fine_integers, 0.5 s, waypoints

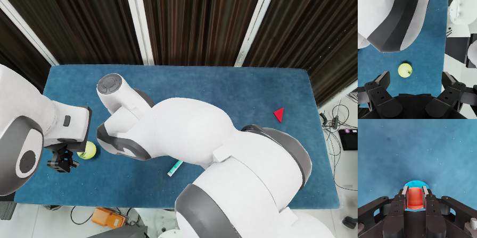R 481 175 40, -1 -2 -100, -62 79 -1, 22. L 326 253 316, -1 -1 -100, -100 -1 1, 85. Camera 189 -17 897, 36 2 -93, 5 -100 0
48131,17530,3999,10223,-29532,187,2158,32566,25303,31643,22312,-21980,-30,8497

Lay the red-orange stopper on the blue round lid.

48535,17888,3554,10303,-29741,-17,8,32564,25302,31640,22312,-21979,-31,8499
